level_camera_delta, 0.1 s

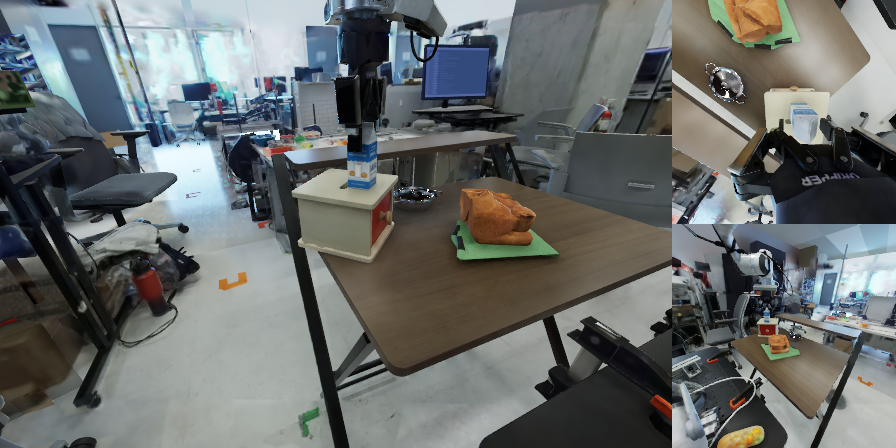R 41 86 458, 1 100 0, -43 0 -91, 66. Camera 268, -2 45 89, 100 4 0

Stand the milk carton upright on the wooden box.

R499466499500500500501
